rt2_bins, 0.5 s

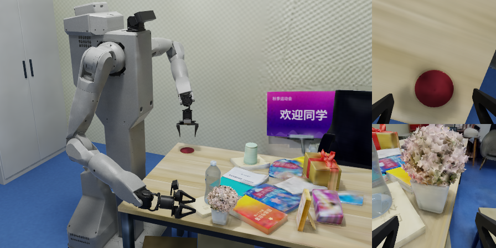R 533 -374 81, 93 34 -13, 35 -94 2, 89. L 265 289 123, 10 -26 -96, -94 -35 -1, 89. Camera 972 -1649 948, -33 88 -34, 94 35 0

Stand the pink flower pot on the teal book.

0 126 133 127 129 128 117 0 128 128 128 128 128 128 0
